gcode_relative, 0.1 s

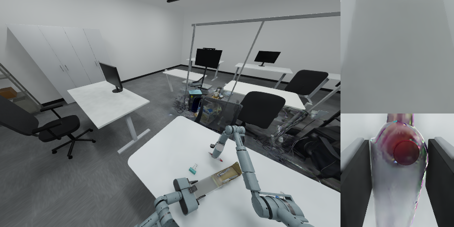R 615 -363 46, 0 0 -100, 80 -60 0, 30. L 395 -189 25, 29 -78 -55, -94 -35 0, 75. Base. Camera 212 1 797, 79 0 -62, 0 -100 0

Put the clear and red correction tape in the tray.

T1 G91 G1 X-1.2 Y-6.3 Z7.6 A0.3 B-0.6 C2.9 S25.2
T2 G91 G1 X0.0 Y0.0 Z0.0 A0.0 B0.0 C0.0 S33.6
